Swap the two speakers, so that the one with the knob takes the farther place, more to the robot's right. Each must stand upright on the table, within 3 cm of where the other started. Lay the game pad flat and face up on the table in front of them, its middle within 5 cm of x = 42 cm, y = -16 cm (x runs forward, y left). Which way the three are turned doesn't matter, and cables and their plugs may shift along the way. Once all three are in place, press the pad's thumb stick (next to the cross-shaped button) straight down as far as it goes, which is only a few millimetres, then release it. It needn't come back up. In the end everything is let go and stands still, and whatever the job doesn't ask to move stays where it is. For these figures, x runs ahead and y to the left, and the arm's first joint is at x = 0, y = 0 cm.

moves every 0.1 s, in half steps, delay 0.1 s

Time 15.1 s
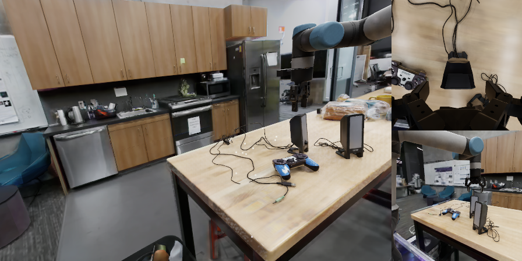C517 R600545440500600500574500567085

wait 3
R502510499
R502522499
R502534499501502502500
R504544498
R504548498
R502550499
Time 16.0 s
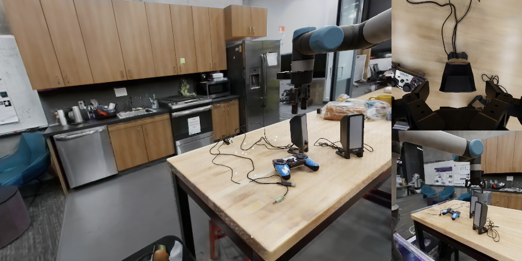C517 R601548440500600500575500566085

R502548499500502500500
R502544499
R502542499
R502536499
R502526499
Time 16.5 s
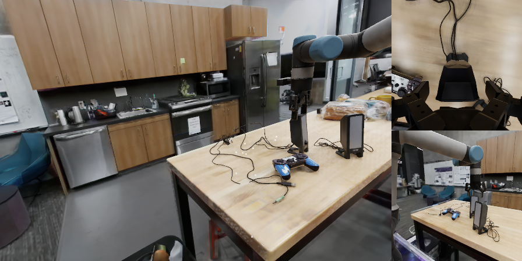C517 R601555440500600500575500566085

R502518499
R502510499500502500460
R502504499500502500460
R501500497500502500460
R501498497500500500460
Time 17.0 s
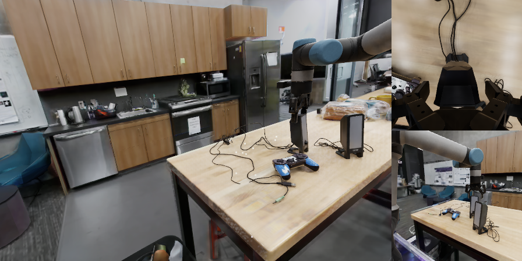C517 R601557440500600500576500565077

R501494497500500500460
R501492497500500500460
R502480499500500500460
R500468500500500500460
R501456502
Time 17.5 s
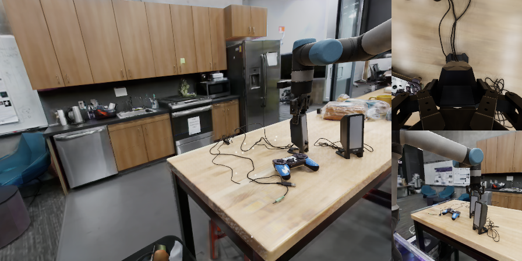C517 R601557440500600500576500565058

R501448502
R501454502
R501464502
R501474502
R500482500
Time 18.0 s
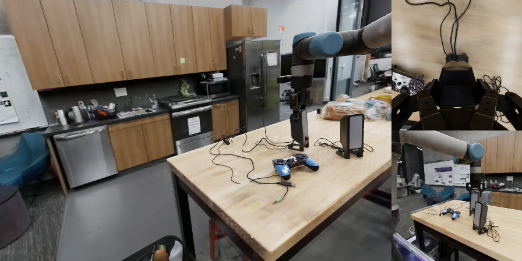C517 R601552440500600499576501565058

R500486500
R500490500
R500494500
hold
hold
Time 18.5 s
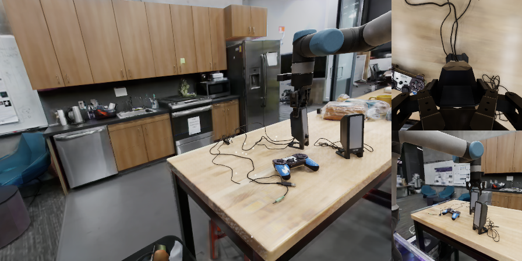C517 R601550440500600500576500565058

hold
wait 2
R503502518500504500490
R512500560500516500490
R522500616500530500490
R533504661498544501490
